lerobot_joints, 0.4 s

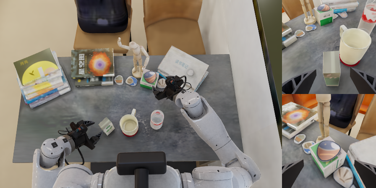R joints 98 51 -118 -108 35 40 3, 482 -93 146, 66 48 -58, 59 -81 0, 80. L joints 139 -66 -120 -137 -3 30 -58, 259 211 169, 52 -54 -67, -72 -69 0, 64. Camera 13 -9 1305, 34 1 -94, -1 -100 -2
{"right_j1.pos": 98.2, "right_j2.pos": 51.2, "right_j3.pos": -118.4, "right_j4.pos": -107.6, "right_j5.pos": 35.1, "right_j6.pos": 40.1, "right_j7.pos": 3.3, "right_grip.pos": 89, "left_j1.pos": 139.0, "left_j2.pos": -66.2, "left_j3.pos": -120.2, "left_j4.pos": -136.7, "left_j5.pos": -3.2, "left_j6.pos": 30.0, "left_j7.pos": -58.3, "left_grip.pos": 71}

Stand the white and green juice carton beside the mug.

{"right_j1.pos": 98.2, "right_j2.pos": 51.2, "right_j3.pos": -118.4, "right_j4.pos": -107.6, "right_j5.pos": 35.1, "right_j6.pos": 40.1, "right_j7.pos": 3.3, "right_grip.pos": 90, "left_j1.pos": 139.4, "left_j2.pos": -66.2, "left_j3.pos": -121.0, "left_j4.pos": -137.0, "left_j5.pos": -3.5, "left_j6.pos": 30.2, "left_j7.pos": -58.5, "left_grip.pos": 71}
